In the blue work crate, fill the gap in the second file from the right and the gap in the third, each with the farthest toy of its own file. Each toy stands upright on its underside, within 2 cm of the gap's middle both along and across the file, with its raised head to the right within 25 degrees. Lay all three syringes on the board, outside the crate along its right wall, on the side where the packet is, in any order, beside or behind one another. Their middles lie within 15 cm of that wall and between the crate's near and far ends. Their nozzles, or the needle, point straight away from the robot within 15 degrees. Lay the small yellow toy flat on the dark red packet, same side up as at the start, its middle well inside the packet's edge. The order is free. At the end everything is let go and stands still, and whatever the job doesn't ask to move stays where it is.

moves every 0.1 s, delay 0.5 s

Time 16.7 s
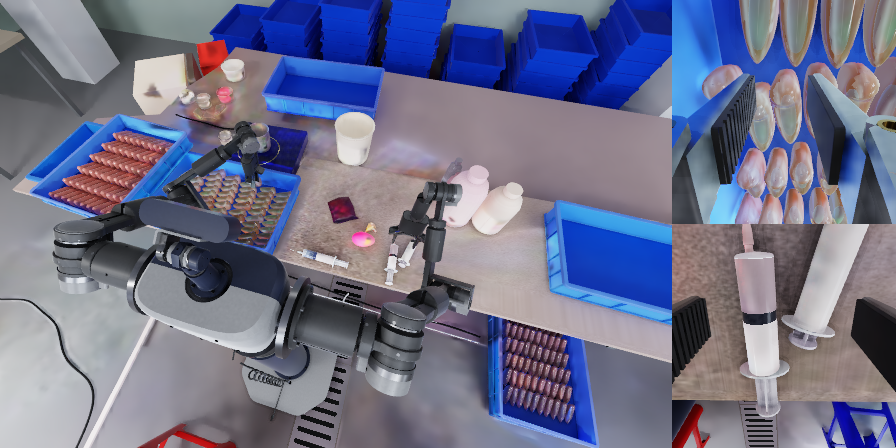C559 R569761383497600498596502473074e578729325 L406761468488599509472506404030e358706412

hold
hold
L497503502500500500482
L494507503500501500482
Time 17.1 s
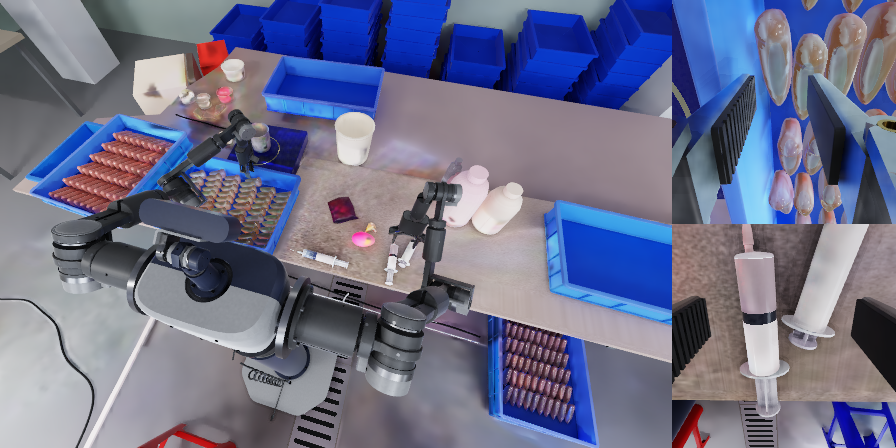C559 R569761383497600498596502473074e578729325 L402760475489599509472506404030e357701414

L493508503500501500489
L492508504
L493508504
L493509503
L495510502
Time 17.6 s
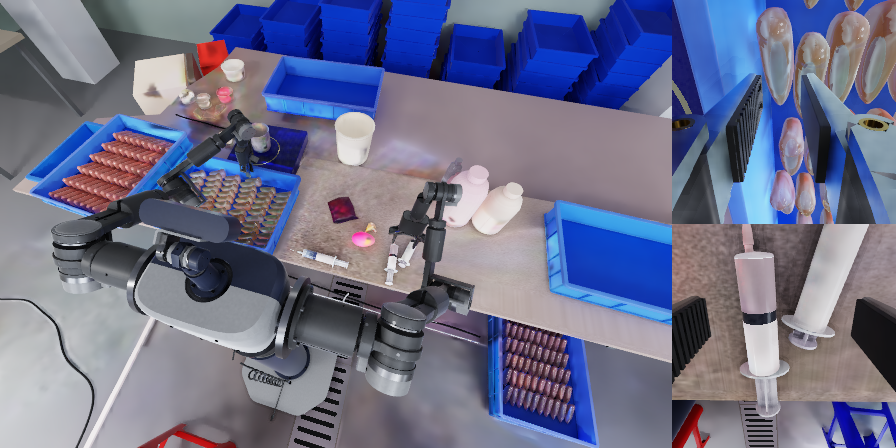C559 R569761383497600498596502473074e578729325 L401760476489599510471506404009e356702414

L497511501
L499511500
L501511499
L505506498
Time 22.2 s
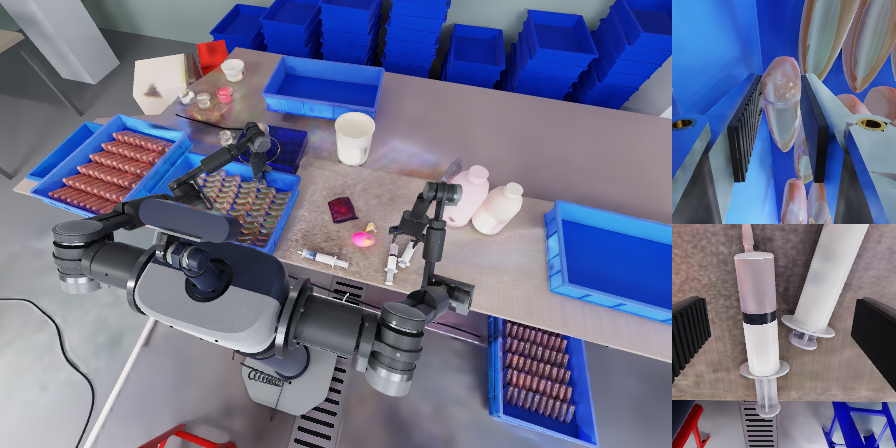C559 R569761383497600498596502473074e578729325 L415770472489599510469506405022e365704412

L501489501
L500489501
L501489501
L501489500
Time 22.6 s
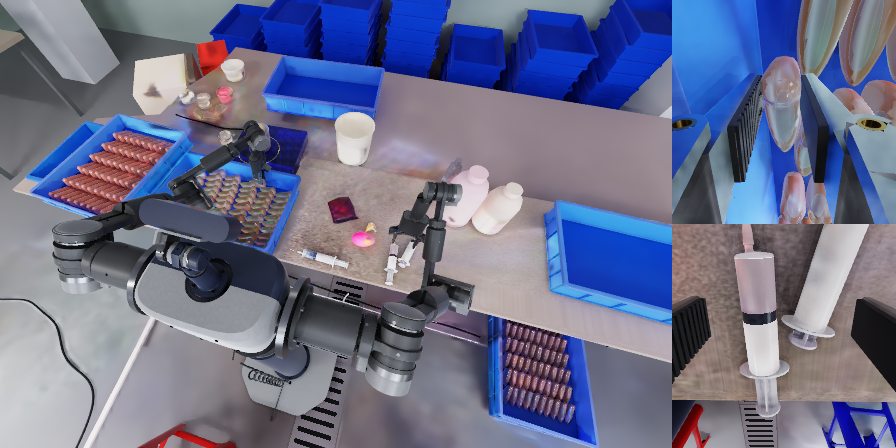C559 R569761383497600498596502473074e578729325 L414767472489599509469506405022e365703412

L500489500
L500489500e499491504
L500489500e499491504
L499488500
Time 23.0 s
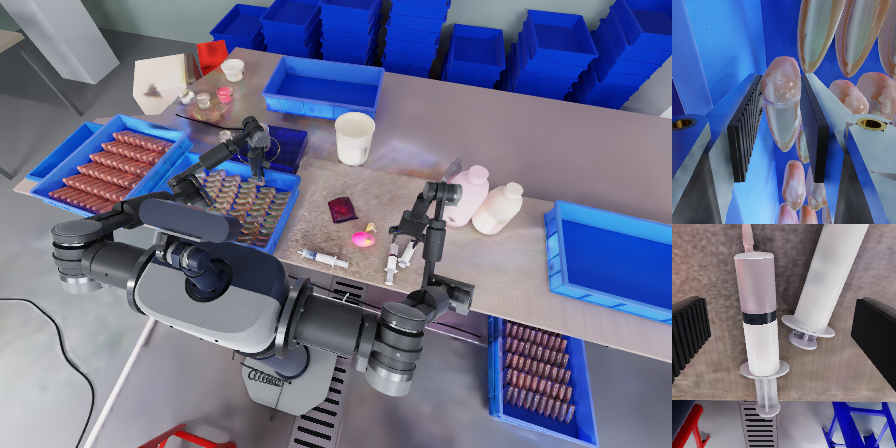C559 R569761383497600498596502473074e578729325 L414763472488599509469506405022e366701413

L500489499
L500490499
L499489499
L500493500
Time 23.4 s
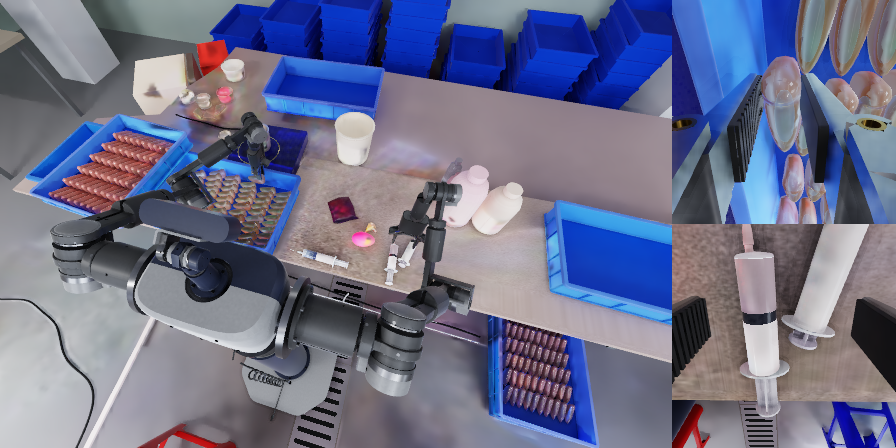C559 R569761383497600498596502473074e578729325 L415758472489599509469505405022e366699414

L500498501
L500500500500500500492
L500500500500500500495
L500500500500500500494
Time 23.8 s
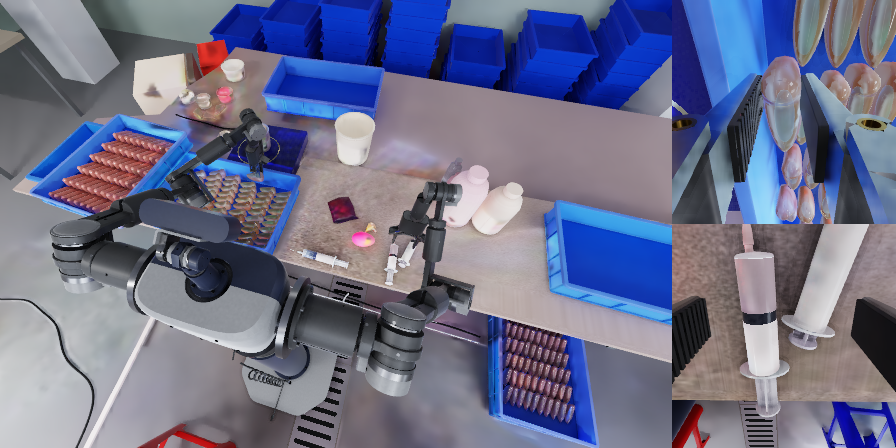C559 R569761383497600498596502473074e578729325 L414754471489599509468505405022e365697415

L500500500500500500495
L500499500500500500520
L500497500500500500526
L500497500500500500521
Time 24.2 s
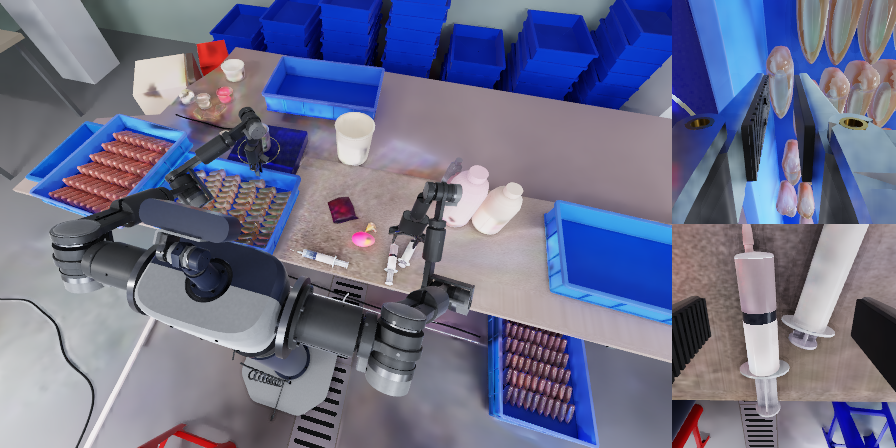C559 R569761383497600498596502473074e578729325 L415753471489599510469506405009e365697415

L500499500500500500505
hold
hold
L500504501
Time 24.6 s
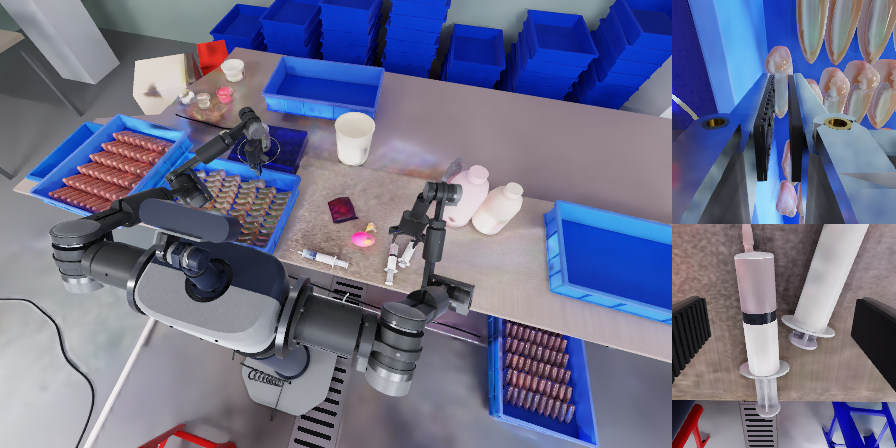C559 R569761383497600498596502473074e578729325 L414753471489599510469506405024e365697415

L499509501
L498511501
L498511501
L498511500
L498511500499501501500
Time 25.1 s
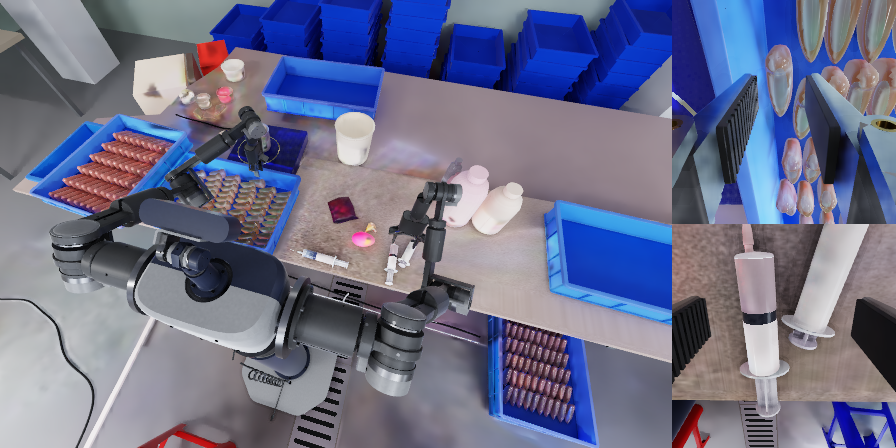C559 R569761383497600498596502473074e578729325 L415753471489599510469506405028e365697415

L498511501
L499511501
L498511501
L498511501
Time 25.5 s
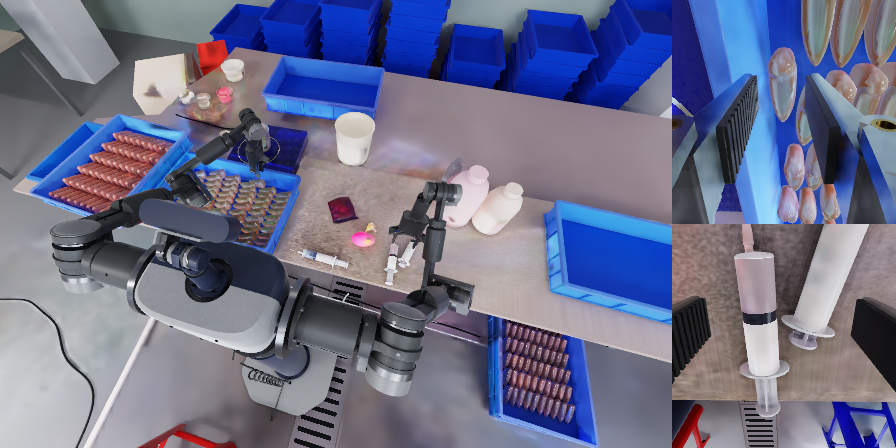C559 R569761383497600498596502473074e578729325 L414757472490599510469506405028e365698414

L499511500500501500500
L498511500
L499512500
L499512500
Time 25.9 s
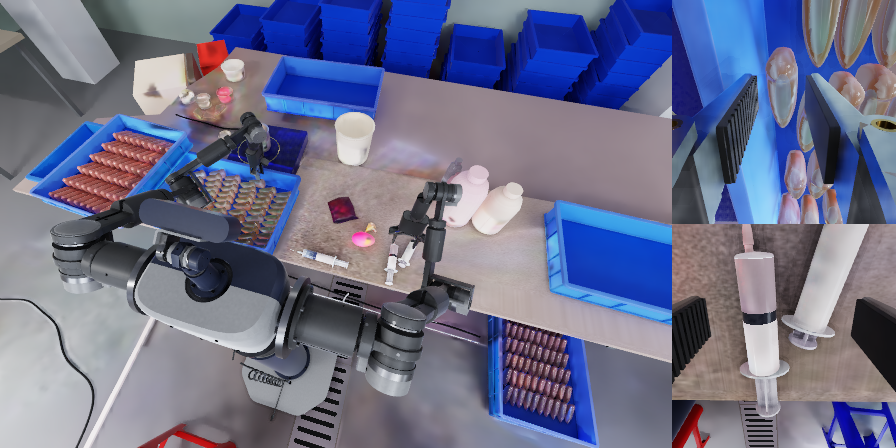C559 R569761383497600498596502473074e578729325 L414761472489599509468505405028e364699414

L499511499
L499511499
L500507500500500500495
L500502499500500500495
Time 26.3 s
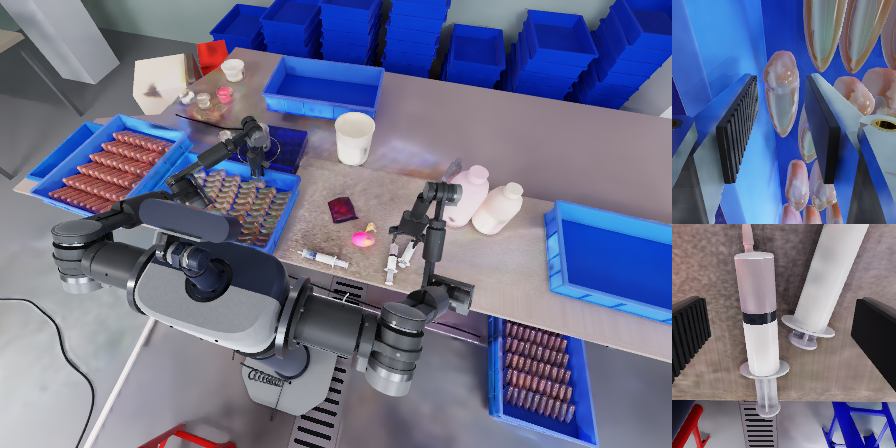C559 R569761383497600498596502473074e578729325 L413766473489599510468506406028e364701413

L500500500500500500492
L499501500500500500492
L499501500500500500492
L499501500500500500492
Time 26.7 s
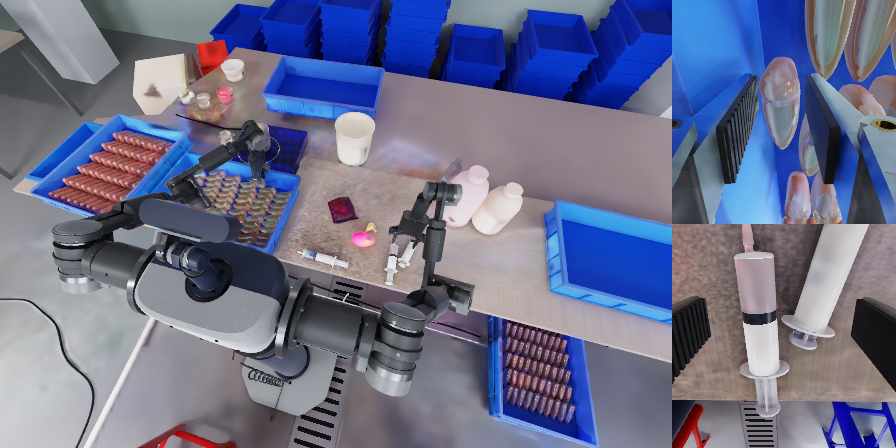C559 R569761383497600498596502473074e578729325 L413769473489599509468506406027e364703413

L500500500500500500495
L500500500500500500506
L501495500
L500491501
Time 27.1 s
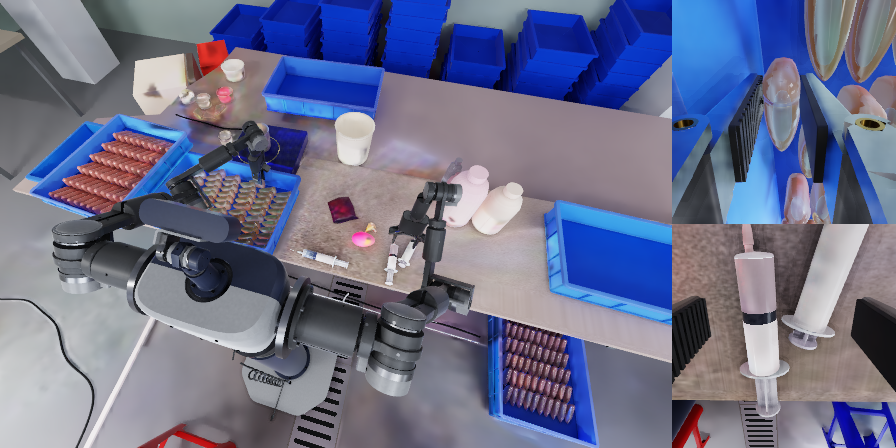C559 R569761383497600498596502473074e578729325 L413770473489599509468506406021e363703412

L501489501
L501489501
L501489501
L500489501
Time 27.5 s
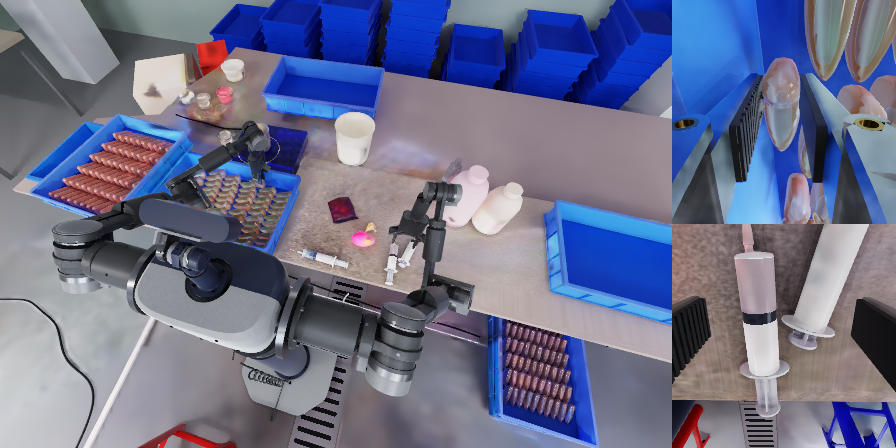C559 R569761383497600498596502473074e578729325 L413770473489599509468505406021e363703413

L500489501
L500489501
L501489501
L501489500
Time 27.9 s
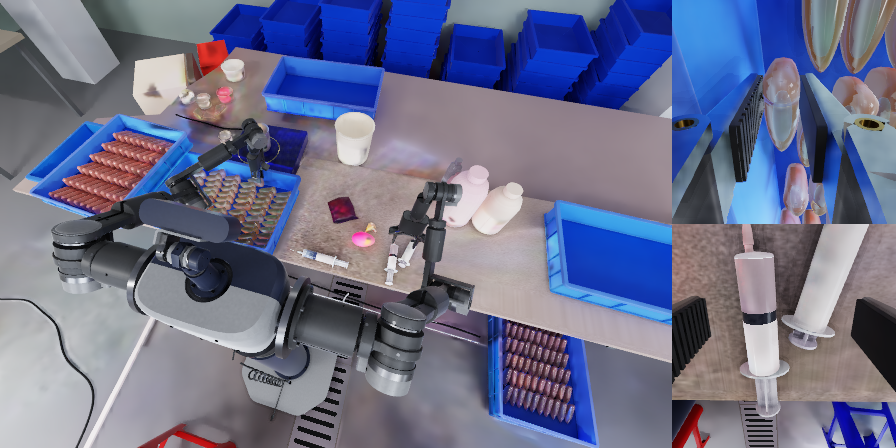C559 R569761383497600498596502473074e578729325 L412766473488599509468505406021e364702413

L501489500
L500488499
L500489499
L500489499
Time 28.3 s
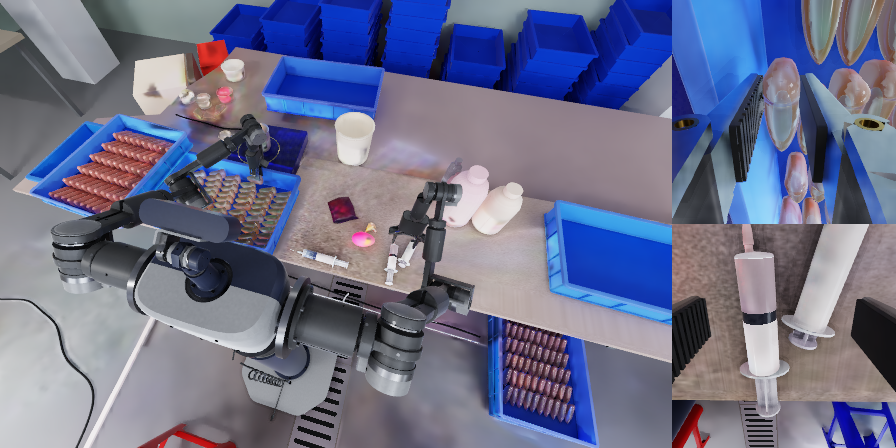C559 R569761383497600498596502473074e578729325 L412762473488599509467505406021e364700414

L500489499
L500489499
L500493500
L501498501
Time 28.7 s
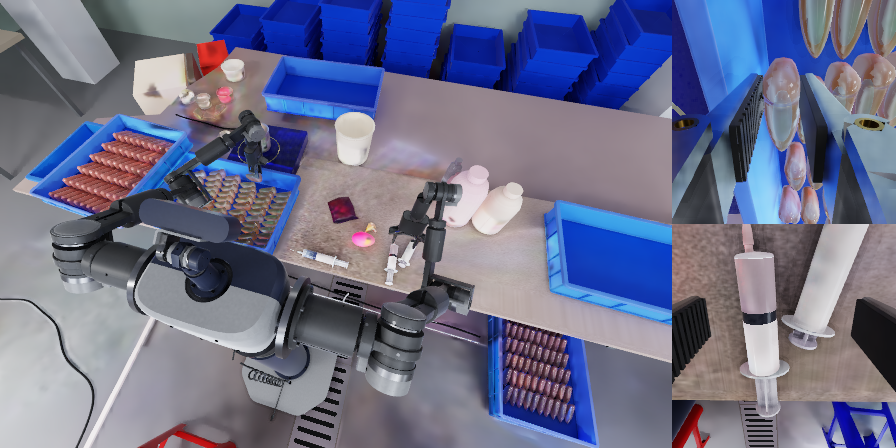C559 R569761383497600498596502473074e578729325 L412757472488599509467505406021e364698415

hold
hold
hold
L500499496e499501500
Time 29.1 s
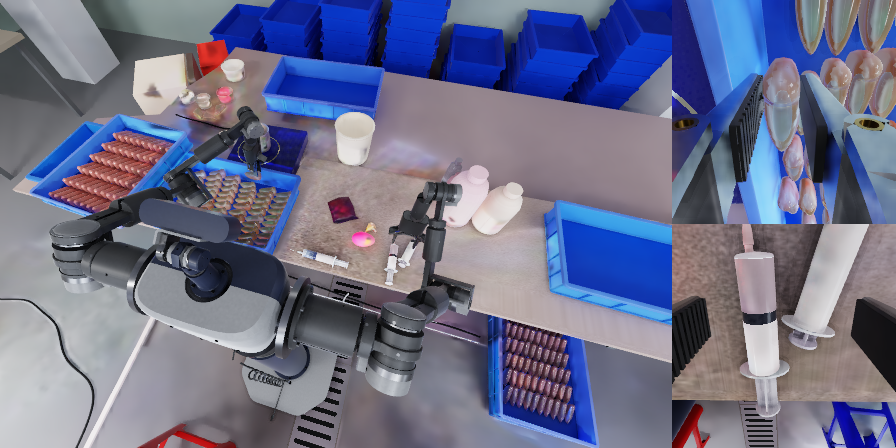C559 R569761383497600498596502473074e578729325 L412753472489599509467505406021e364697415

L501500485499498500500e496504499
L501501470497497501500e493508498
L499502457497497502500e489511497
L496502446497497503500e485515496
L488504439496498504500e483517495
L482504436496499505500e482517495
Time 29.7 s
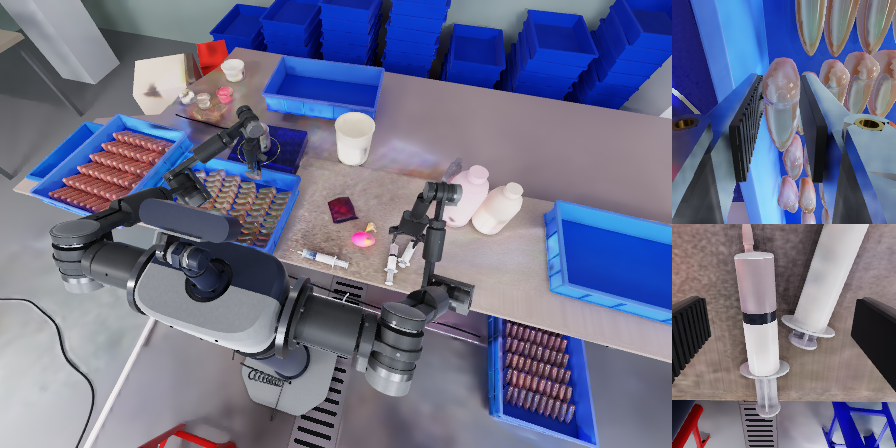C559 R569761383497600498596502473074e578729325 L413752469489599509469505405021e363697415

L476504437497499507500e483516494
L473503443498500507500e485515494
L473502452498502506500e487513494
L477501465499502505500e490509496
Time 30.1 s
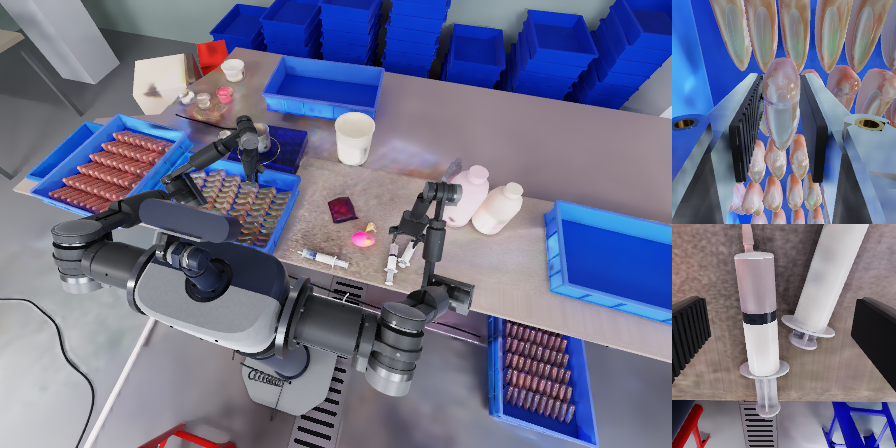C559 R569761383497600498596502473074e578729325 L411752447485599503475499403021e358702414

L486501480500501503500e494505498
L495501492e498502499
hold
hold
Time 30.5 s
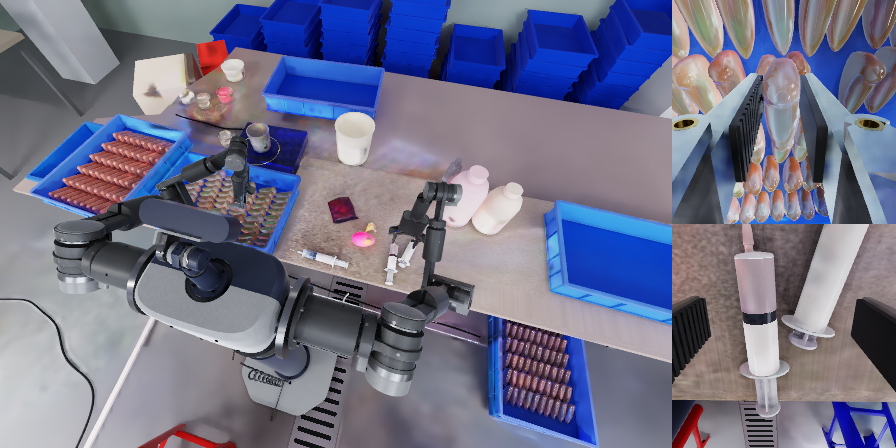C559 R569761383497600498596502473074e578729325 L400753422475597499476492403021e352708412

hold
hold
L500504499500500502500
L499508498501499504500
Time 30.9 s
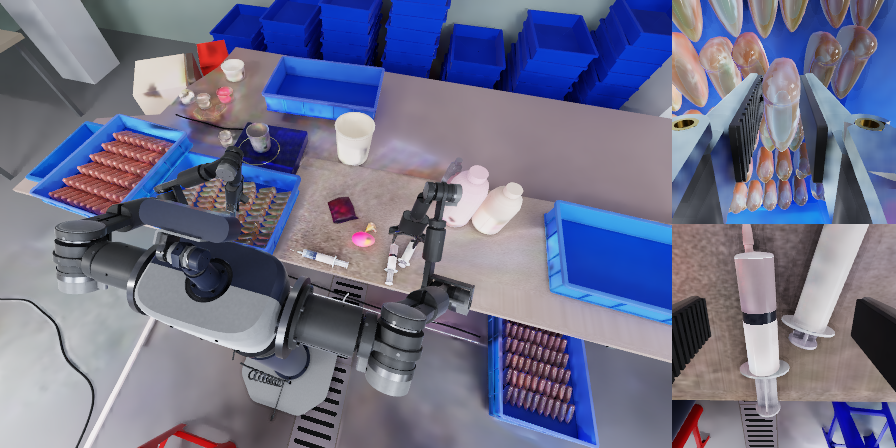C559 R569761383497600498596502473074e578729325 L396753417472596499476492403021e350710411

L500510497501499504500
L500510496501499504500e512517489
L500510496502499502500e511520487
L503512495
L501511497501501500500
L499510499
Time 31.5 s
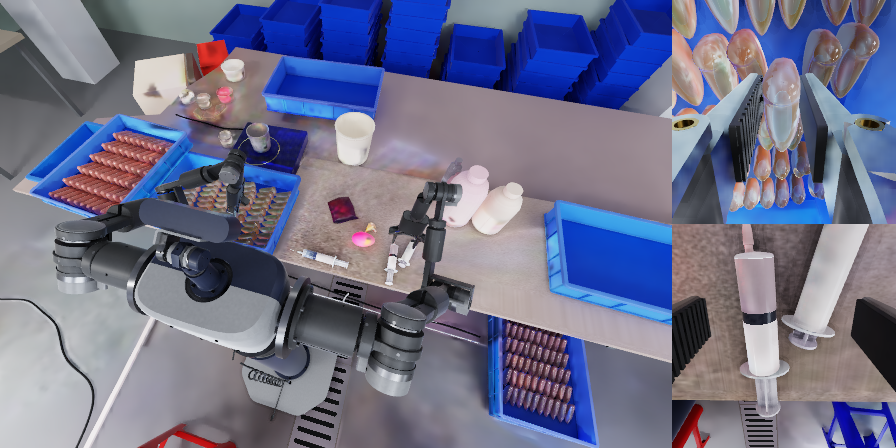C559 R569761383497600498596502473074e578729325 L396756416468595499477492403021e352712410

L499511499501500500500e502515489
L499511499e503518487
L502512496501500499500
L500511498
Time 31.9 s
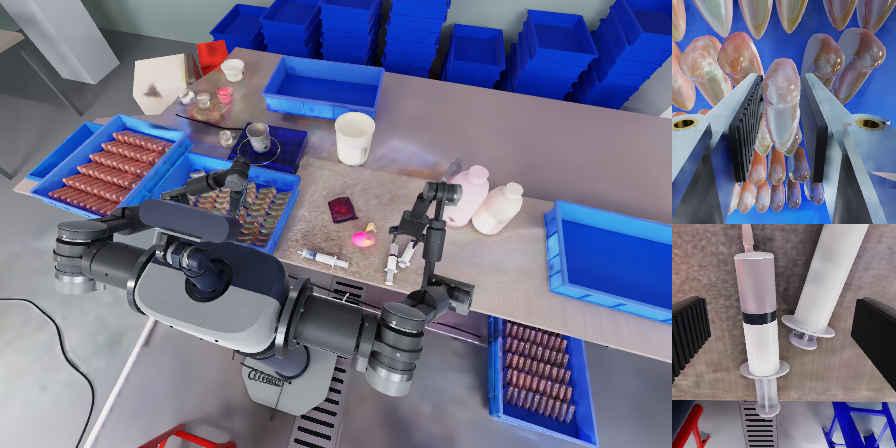C559 R569761383497600498596502473074e578729325 L396760415466594502478494403021e354717406

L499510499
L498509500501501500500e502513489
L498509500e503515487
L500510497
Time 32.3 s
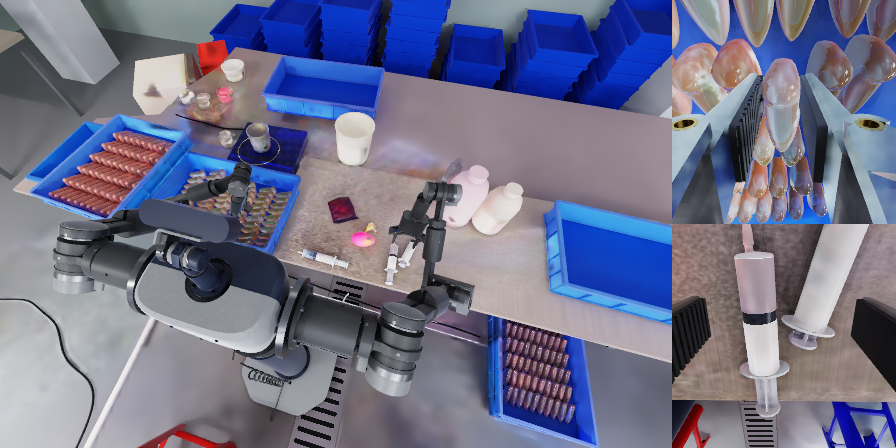C559 R569761383497600498596502473074e578729325 L396765415467594504478496402021e354721403

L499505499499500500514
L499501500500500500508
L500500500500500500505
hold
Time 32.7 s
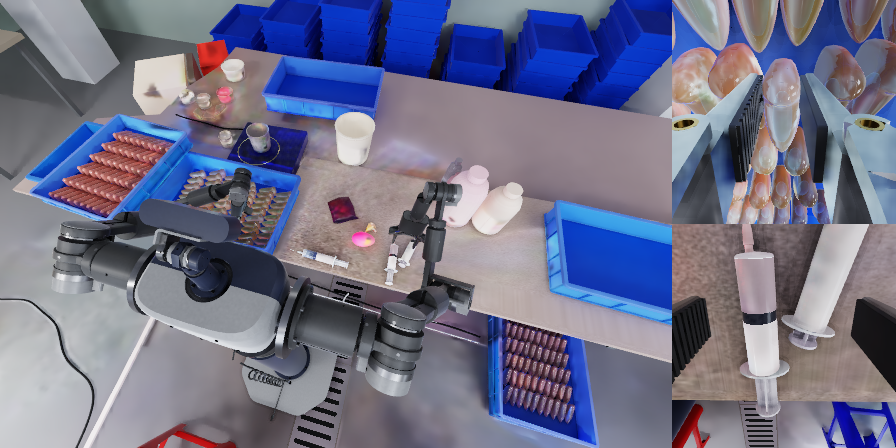C559 R569761383497600498596502473074e578729325 L395769415467594506477498403021e353725401

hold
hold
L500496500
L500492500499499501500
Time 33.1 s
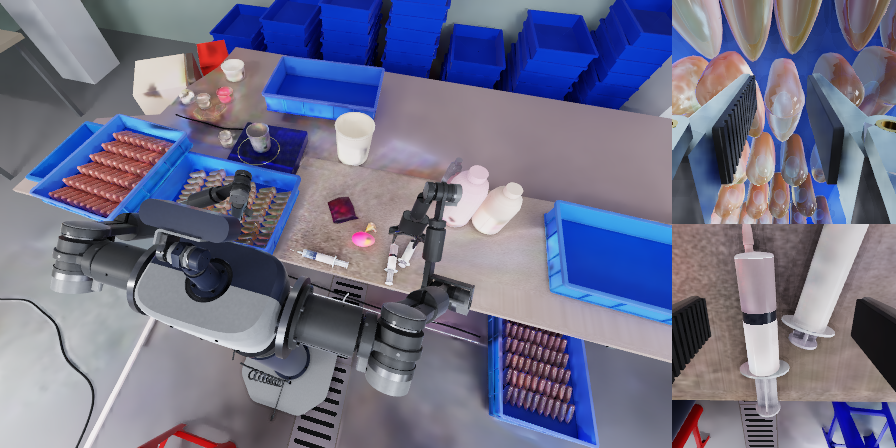C559 R569761383497600498596502473074e578729325 L395770415467594505477497403030e353726399

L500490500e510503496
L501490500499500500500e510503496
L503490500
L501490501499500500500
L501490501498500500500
